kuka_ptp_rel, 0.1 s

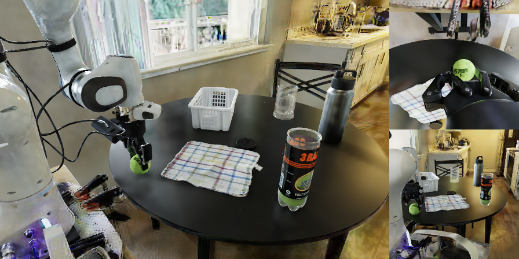R joints 1 -6 10 -174 7 169 3, 298 42 38, 1 0 -100, -1 100 0, 64. Camera 2 -569 490, 59 67 -45, 74 -67 -2

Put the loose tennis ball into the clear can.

PTP_REL {A1 0.20, A2 -4.27, A3 -0.35, A4 -0.12, A5 0.28, A6 -4.31, A7 -0.36}
GRIP(24.2)
